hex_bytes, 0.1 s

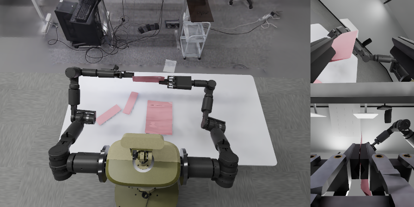R 59 1022 698, -100 0 4, -4 2 -100, 1. L -115 908 665, 100 1 -4, -2 -74 -67, 76. Camera 1379, 2 89 46, 100 -2 0

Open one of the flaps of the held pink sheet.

800800800800800800FFF8048097B68028007B1000
